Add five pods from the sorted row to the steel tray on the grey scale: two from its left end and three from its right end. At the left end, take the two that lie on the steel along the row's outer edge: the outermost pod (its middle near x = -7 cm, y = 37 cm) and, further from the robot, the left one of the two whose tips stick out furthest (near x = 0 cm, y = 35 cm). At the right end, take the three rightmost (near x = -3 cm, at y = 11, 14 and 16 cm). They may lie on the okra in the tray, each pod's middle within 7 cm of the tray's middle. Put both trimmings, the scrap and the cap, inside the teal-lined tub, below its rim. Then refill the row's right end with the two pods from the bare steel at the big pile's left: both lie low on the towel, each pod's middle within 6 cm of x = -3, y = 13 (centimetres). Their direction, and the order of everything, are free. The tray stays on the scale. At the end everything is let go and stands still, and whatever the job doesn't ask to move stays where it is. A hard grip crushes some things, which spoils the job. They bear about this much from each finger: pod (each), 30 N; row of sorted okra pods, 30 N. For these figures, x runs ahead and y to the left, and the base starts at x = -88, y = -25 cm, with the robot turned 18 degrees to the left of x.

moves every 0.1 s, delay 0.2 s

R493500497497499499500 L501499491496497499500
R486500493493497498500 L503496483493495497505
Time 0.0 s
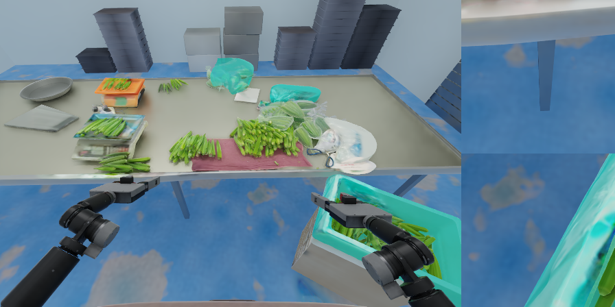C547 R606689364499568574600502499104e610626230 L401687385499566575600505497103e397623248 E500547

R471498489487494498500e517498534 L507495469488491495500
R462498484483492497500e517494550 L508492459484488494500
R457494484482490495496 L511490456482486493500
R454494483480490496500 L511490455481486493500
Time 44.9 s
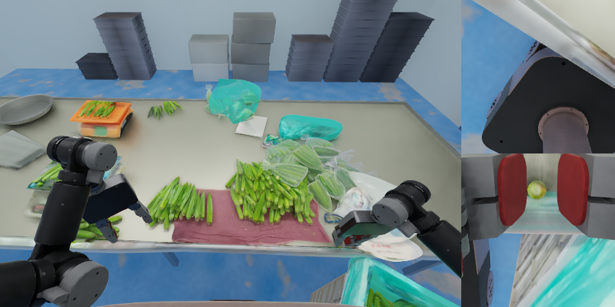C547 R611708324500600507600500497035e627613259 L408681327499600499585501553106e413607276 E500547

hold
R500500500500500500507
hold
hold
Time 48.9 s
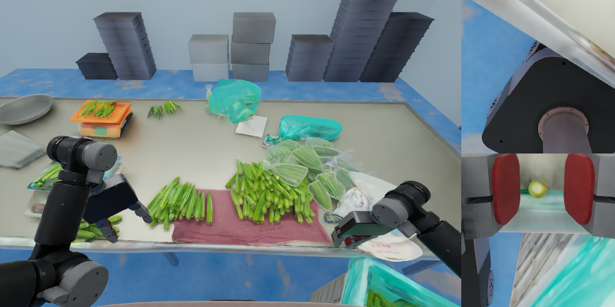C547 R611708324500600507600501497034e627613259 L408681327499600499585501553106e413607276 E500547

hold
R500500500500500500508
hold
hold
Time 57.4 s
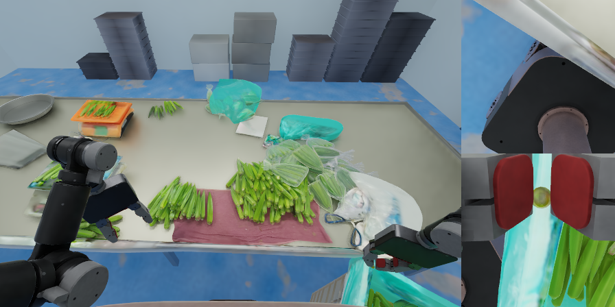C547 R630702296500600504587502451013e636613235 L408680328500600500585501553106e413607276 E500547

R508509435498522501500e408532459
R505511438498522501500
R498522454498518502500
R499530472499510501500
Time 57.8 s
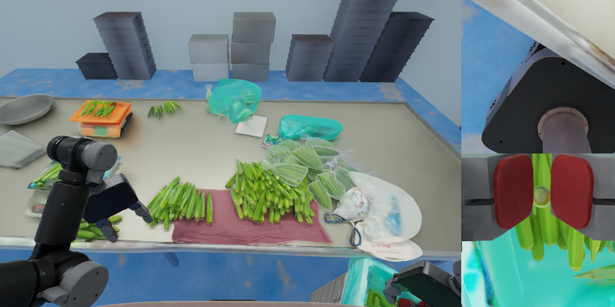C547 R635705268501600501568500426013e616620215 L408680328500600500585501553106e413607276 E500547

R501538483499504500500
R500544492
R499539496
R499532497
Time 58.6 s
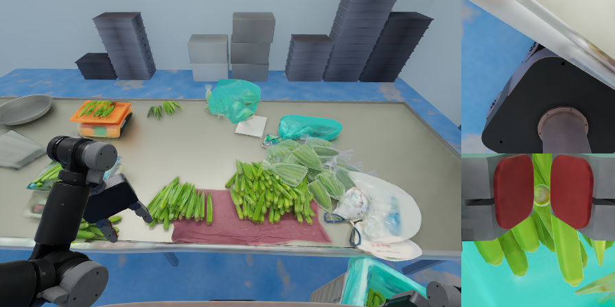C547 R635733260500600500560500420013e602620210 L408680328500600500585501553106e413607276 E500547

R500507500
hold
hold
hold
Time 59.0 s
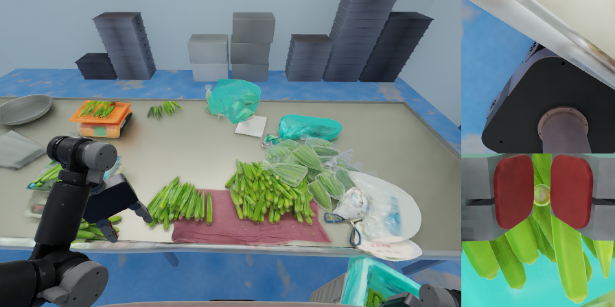C547 R635736260500600500560500420013e603620210 L408680328500600500585501553106e413607276 E500547

hold
R500499500500500500517
R500497500500500500517
R500496500500500500518
R500496500500500500519
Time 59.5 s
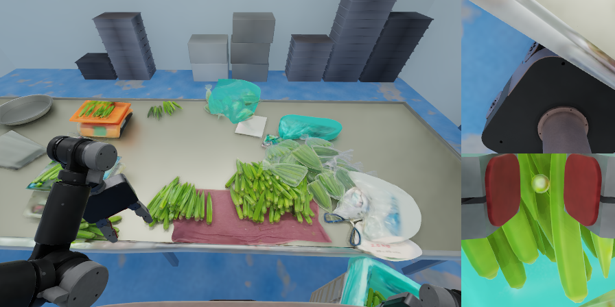C547 R635736260500600500560500420025e603620210 L408680328500600500585501553106e413607276 E500547

R500487500500500500508
R500479500500500500505e504498494
R501464502501500500511e505498495
R503452502501500500516
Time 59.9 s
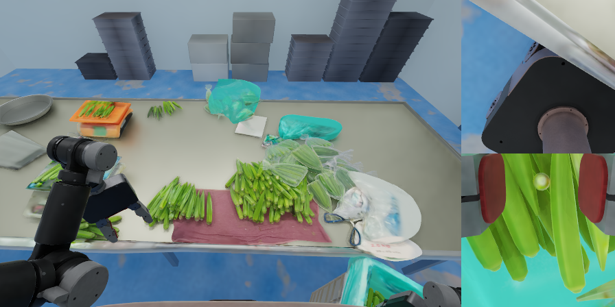C547 R635730260500600500560500420040e603620210 L408680328500600500585501553106e413607276 E500547

R509448509501500500530
R516449513500500500532
R517457516501500500527
R516465515501499499517e511504528
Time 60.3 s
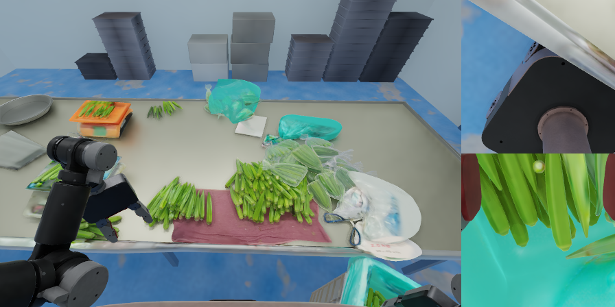C547 R637709262499600499560500420085e607620213 L408680328500600500585501553106e413607276 E500547

R511477509500500499512e503504524
R506485508501500500506
R503493503
R501498502
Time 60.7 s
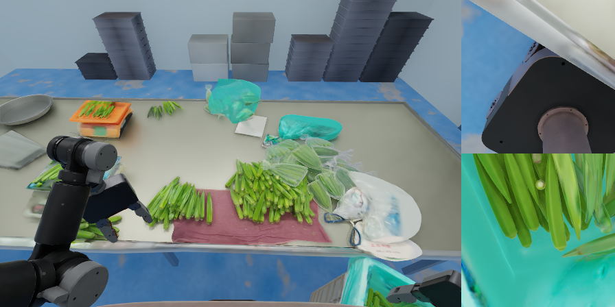C547 R642699266499600500561500420106e612621221 L408680327500600500585501553106e413607276 E500547

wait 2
B500500495
B501500489
B501499484
B501499482
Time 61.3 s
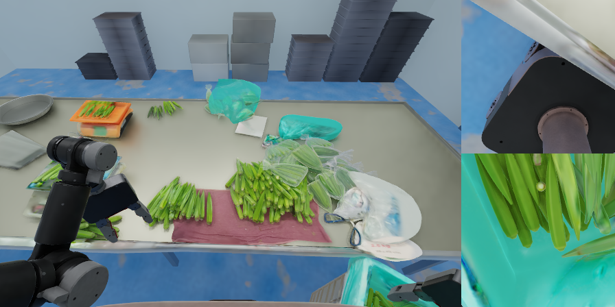C547 R642698266500600500560500420106e612621220 L408680328500600500585501553106e414607277 E500547

B501499480
B502499479
B502498478
B502498478
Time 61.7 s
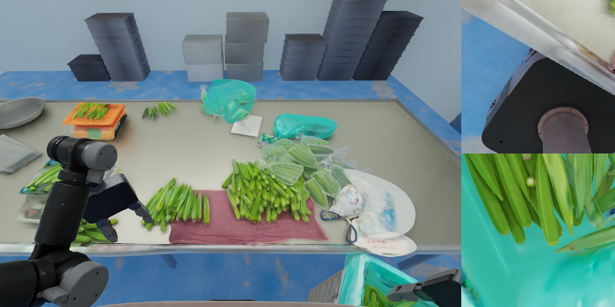C547 R643698265500600500560500420106e612621221 L409680329500600500585501552106e414607277 E500547

B502498478
B502499478
B502499478
B502499479
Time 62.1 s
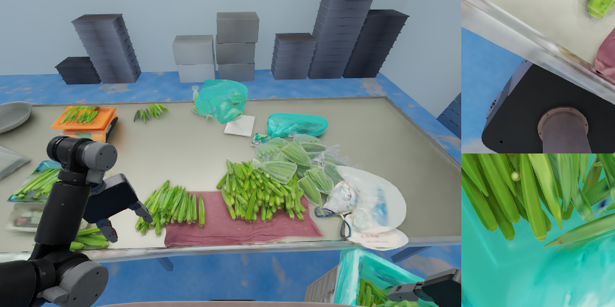C546 R647695267500600500561500421106e618618222 L412677327500600500585501553106e418604276 E500547

B502498479
B502498479
B502498478
B502498478
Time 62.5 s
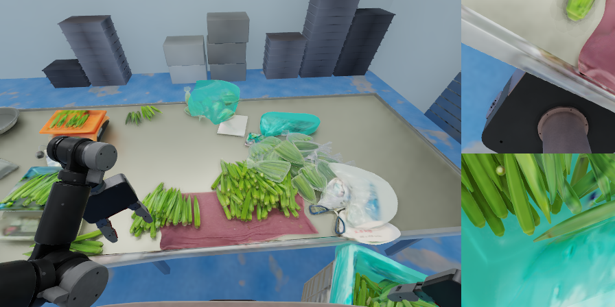C546 R647695267500600500561500421106e618618222 L412677327500600500585501553106e418604276 E500547

B501499478
B501499478
B502499479
B502498479
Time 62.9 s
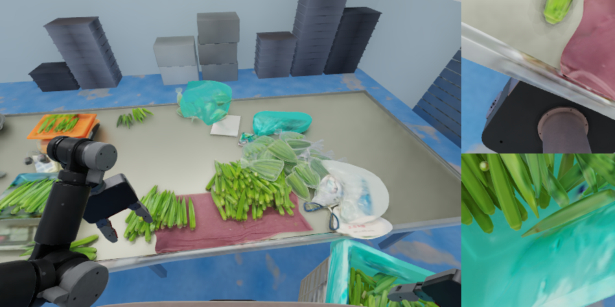C547 R641697266500600500560500420106e611620221 L407679329500600500585501552106e412606278 E500547

B502498479
B502498479
B502498478
B502499478
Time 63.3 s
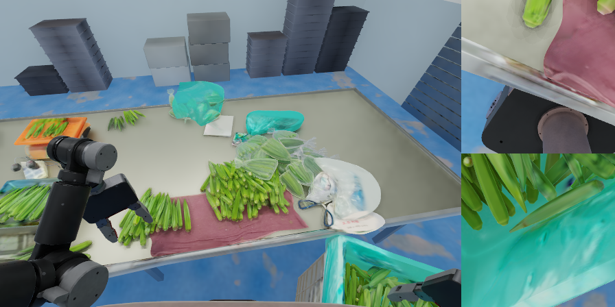C547 R641697266500600500560500420106e611620221 L407679329500600500585501552106e412606278 E500547

B502499478
B502499478
B502498478
B502498478
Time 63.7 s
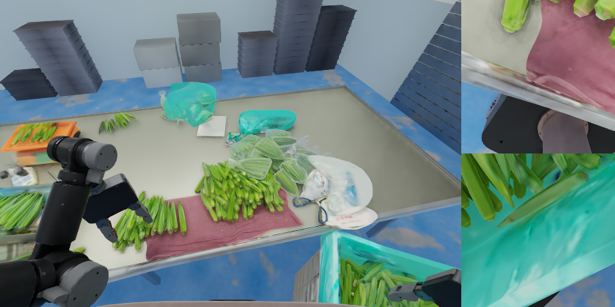C547 R641697266500600500560500420106e611620221 L407679329500600500585501552106e412606278 E500547

B502498479
B502499479
B502499479
B502499478
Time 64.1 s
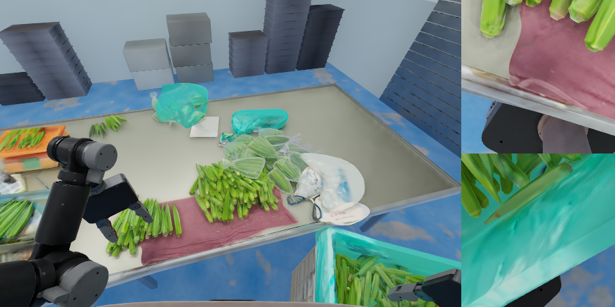C547 R641699263500600500559500420106e611623219 L407682328500600500586501552106e412608276 E500547

B502499478
B502498478
B502498479
B502498479
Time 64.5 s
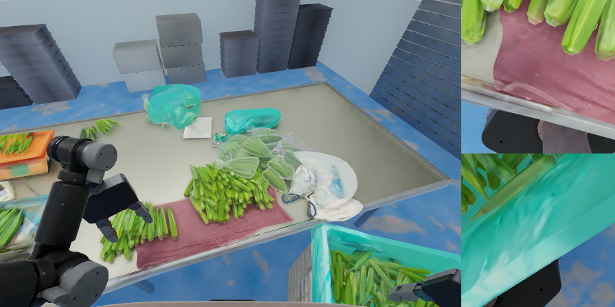C547 R641699263500600500559500420106e611623219 L408682328500600500586501552106e412608276 E500547

B502499479
B502499478
B502499478
B502499478
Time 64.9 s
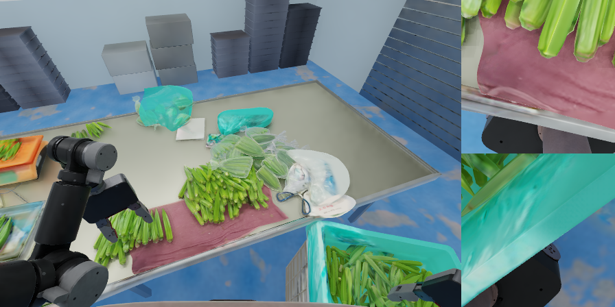C547 R641699263500600500559500420106e611623219 L407682328500600500586501552106e412608276 E500547

B502499478
B502498478
B502498479
B502498479
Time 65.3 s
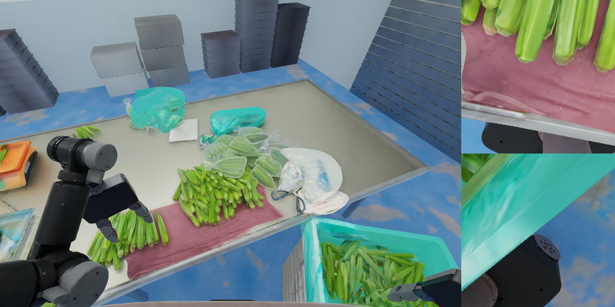C546 R641700265500600500559500419106e610623221 L407682330500600500586501551106e412609279 E500547

B502499479
B502499478
B502499478
B502499478
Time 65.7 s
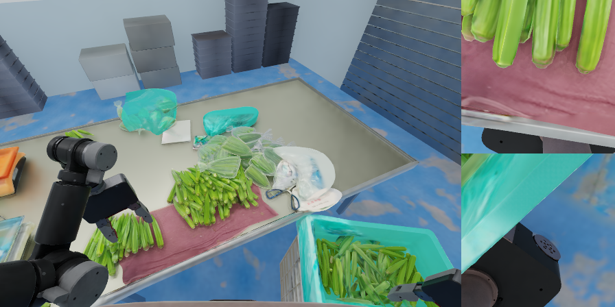C546 R640700265500600500559500419106e610623220 L407682330500600500586501551106e412609279 E500547

B502499478
B502499479
B502499479
B502498479
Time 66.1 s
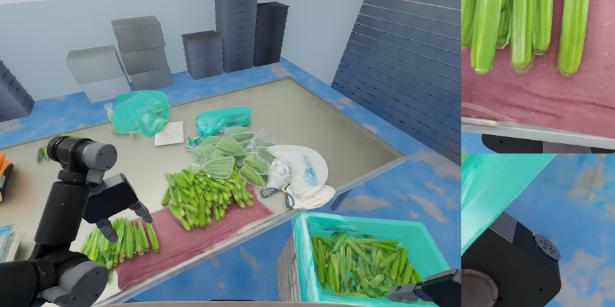C547 R641700266500600500560500420106e611624221 L407683329500600500585501552106e412609277 E500547

B502499484
B501499489
B501499494
hold
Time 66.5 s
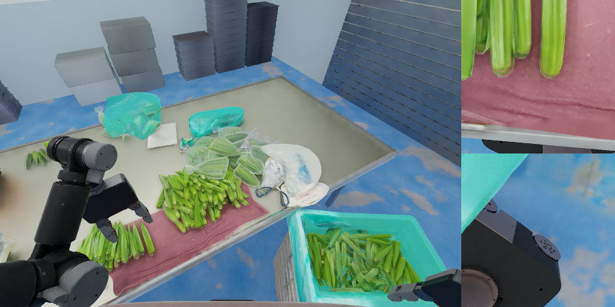C547 R641700266500600500560500420106e611624222 L407683328500600500585501553106e412609277 E500547

hold
hold
hold
E650507
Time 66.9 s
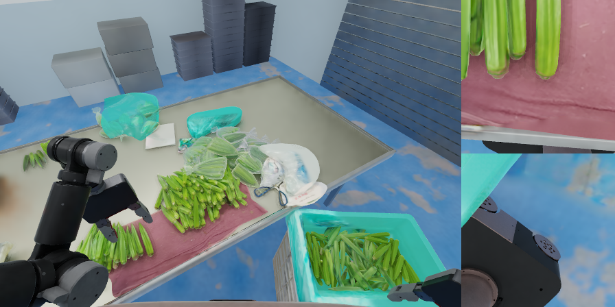C547 R641700267500600500561500421106e611624222 L406683328500600500585501553106e412609276 E506547

E650507
E606503
E535501
hold
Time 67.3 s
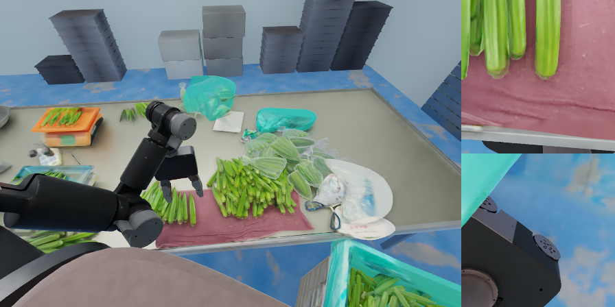C549 R641702206500600500525500403106e596625176 L448684354499600500599501516106e434611304 E525548

hold
hold
L502507498500500500490
L505513496500500500490
L509524491500500501484
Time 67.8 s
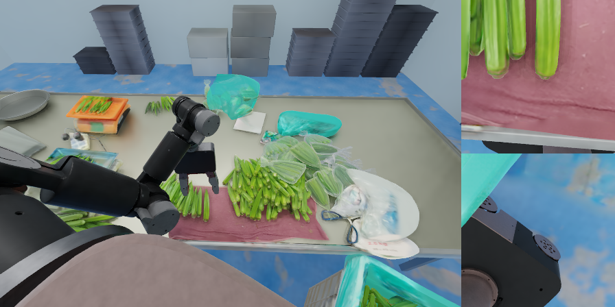C548 R643703193500600500512500401106e595626169 L472686365500600501600500503090e450613316 E530548

L513533488500501500479
L512531487499501500482
L510528489499500501488
L507520492500500500515e491506497
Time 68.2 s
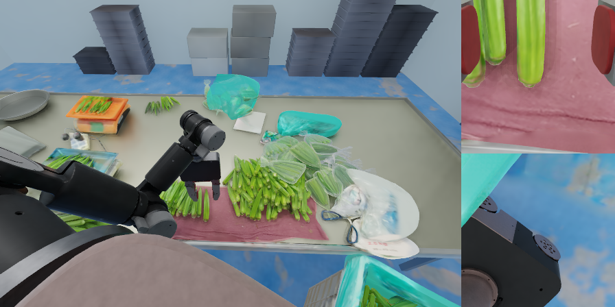C548 R643703193500600500512500401106e595626169 L477698360500600500600500502030e449616312 E530548

L504513494500500500493e490506500
L501506498500500500510
hold
hold
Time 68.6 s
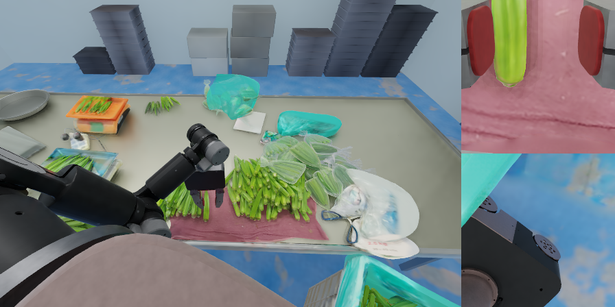C548 R643703193500600500512500401106e595626169 L479703358500600500600500502053e448618310 E530548

L500500500500500500505
L500500500500500500507
hold
hold
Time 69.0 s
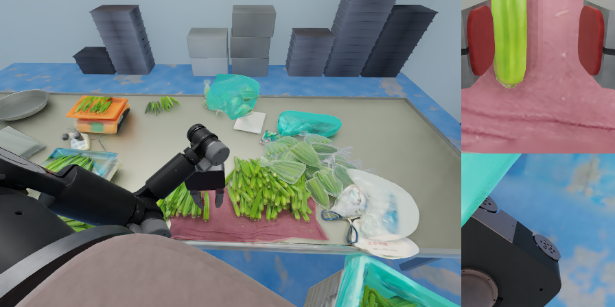C548 R643703193500600500512500401106e595626169 L480703358500600500600500502050e447618310 E530548

L500500500500500500509
hold
hold
L500500500500500500505
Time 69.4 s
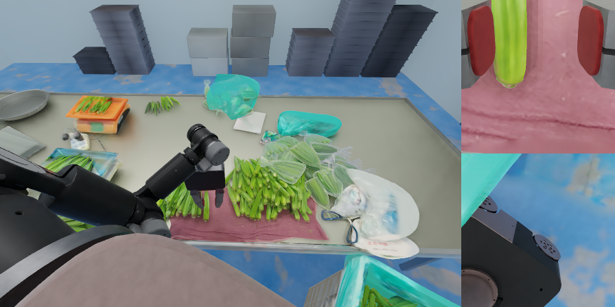C548 R643703193500600500512500401106e595626169 L479703358500600500600500502046e447618310 E530548

L500500500500500500507
hold
hold
L500500500500500500508
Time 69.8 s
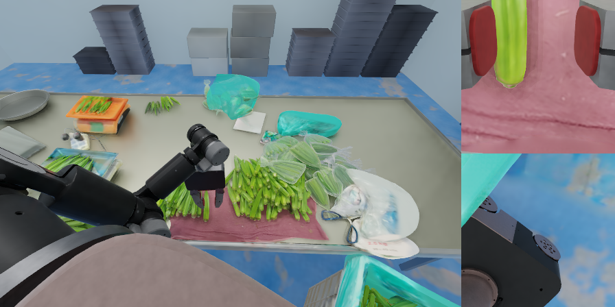C548 R643703193500600500512500401106e595626169 L479703358500600500600500502048e447618310 E530548

hold
hold
hold
L500500500500500501508
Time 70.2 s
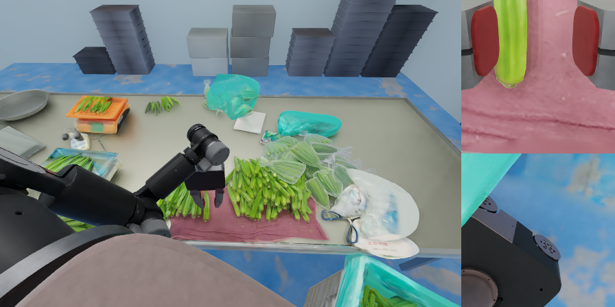C548 R643703193500600500512500401106e595626169 L479703358500600500600500502044e447618310 E530548

hold
hold
L500500500500500500505
L500500500500500500506
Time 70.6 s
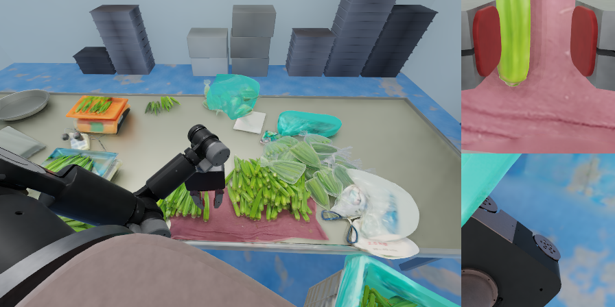C548 R643703193500600500512500401106e595626169 L479704358499600500600501502048e447618310 E530548

hold
hold
L500500500500500500508
hold
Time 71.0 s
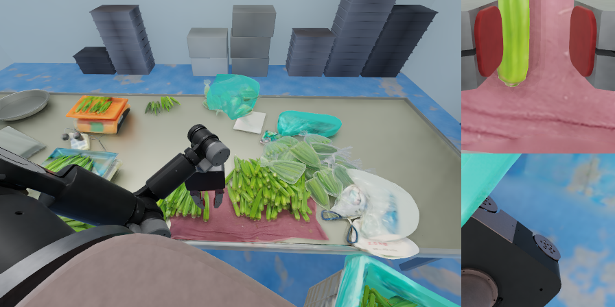C548 R643703193500600500512500401106e595626169 L479704358499600500600501503051e447618310 E530548

hold
hold
L500500500500500500509
hold
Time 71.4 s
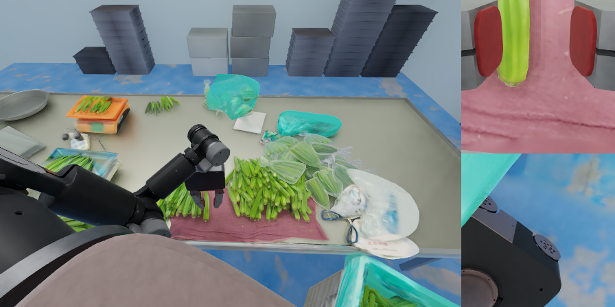C548 R643703193500600500512500401106e595626169 L479704358499600500600501503054e447618310 E530548

hold
L500500500500500500506
hold
hold
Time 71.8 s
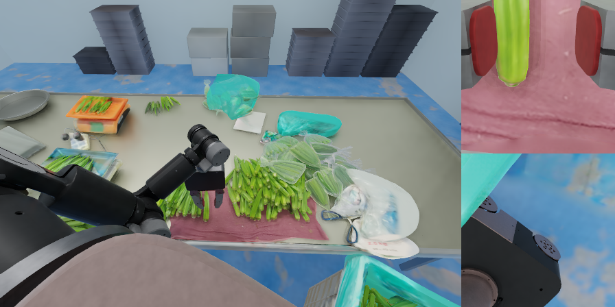C548 R643703193500600500512500401106e595626169 L479704358499600500600501503054e447618310 E530548

hold
L500500500500500500509
hold
L498506500
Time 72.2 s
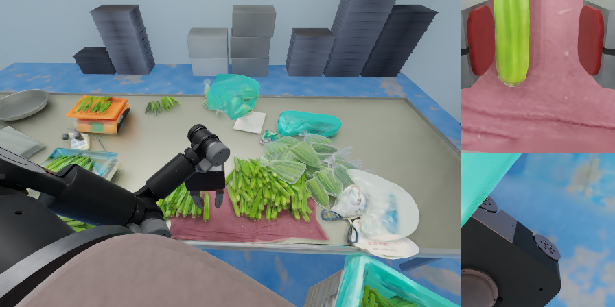C548 R643703193500600500512500401106e595626169 L479704358499600500600501503052e447618310 E530548

L496511499500500500505
L497515499
L499517499
L499514499
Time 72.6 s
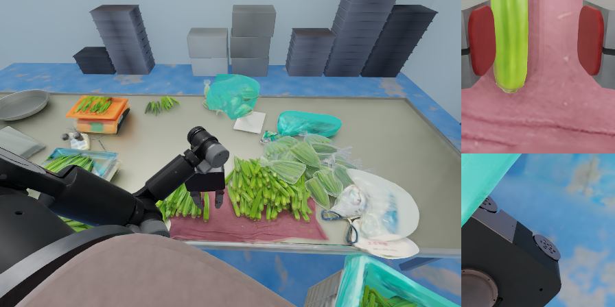C548 R643703193500600500512500401106e595626169 L479707358500600501600500503049e446618310 E530548

L499512499500500500508
L505507500e496500504
L510502500e500497507
L511501501
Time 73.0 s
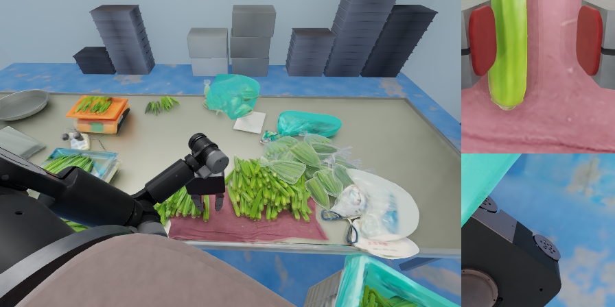C548 R643703193500600500512500401106e595626169 L480712357499600500600501503044e445619310 E530548

L511501501500500500507
L503501500
L495500500
L493501500500500500508
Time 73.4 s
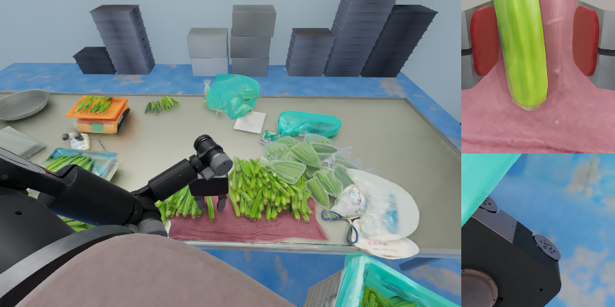C548 R643703193500600500512500401106e595626169 L482713358499600500600501503041e446618311 E530548

L495501499
L497503500
L499505500
L499503500500500500508
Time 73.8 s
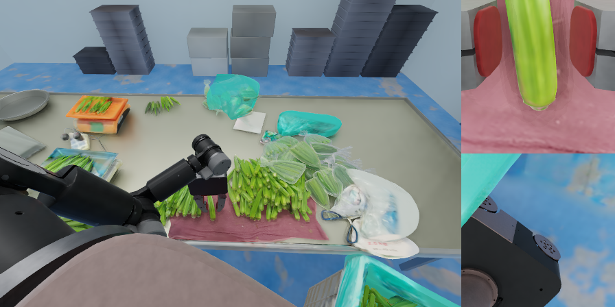C548 R643703193500600500512500401106e595626169 L481713358500600501600500503044e445619311 E530548

hold
hold
L500501500500500500508
hold
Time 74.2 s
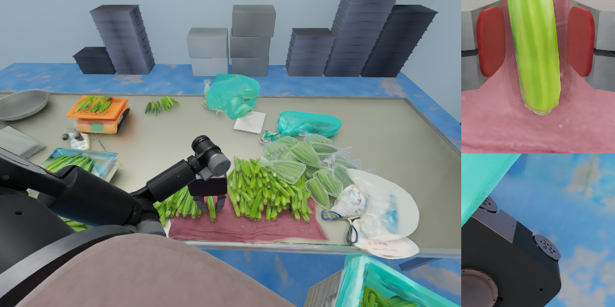C548 R643703193500600500512500401106e595626169 L481714358499600501600501503051e445619311 E530548

hold
hold
L500500500500500500509
hold
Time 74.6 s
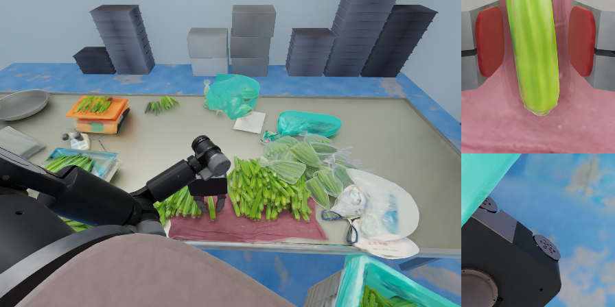C548 R643703193500600500512500401106e595626169 L481714358500600501600500503051e445619311 E530548

hold
L500500500500500500506
L500500500500500500506
hold
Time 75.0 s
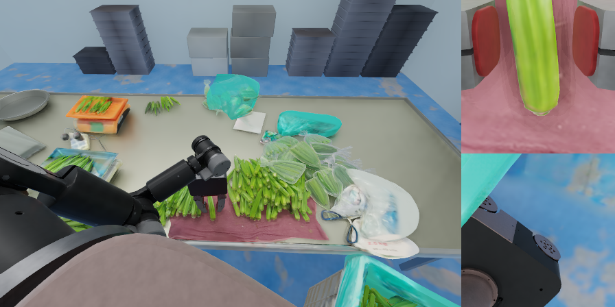C548 R643703193500600500512500401106e595626169 L481714358500600501600500503052e445619311 E530548

hold
L500500500500500500509
hold
hold
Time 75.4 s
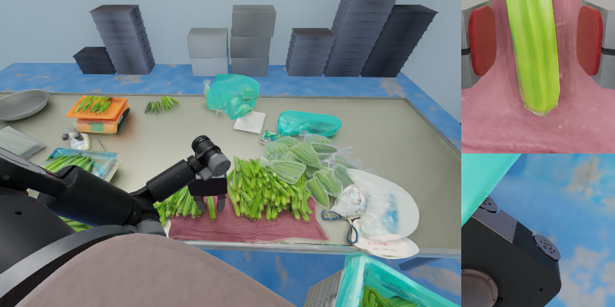C548 R643703193500600500512500401106e595626169 L481714358500600501600500503051e445619311 E530548

L500500500500500500505
L500501500500500500508
L500502500
L500502500
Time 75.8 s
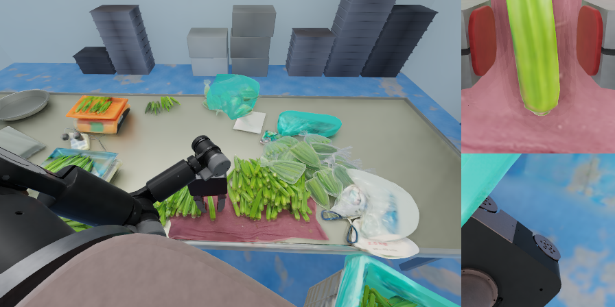C548 R643703193500600500512500401106e595626169 L481714358500600501600500503049e445619311 E530548

L500502500500500500508
L500502500
L500502499
L500502499
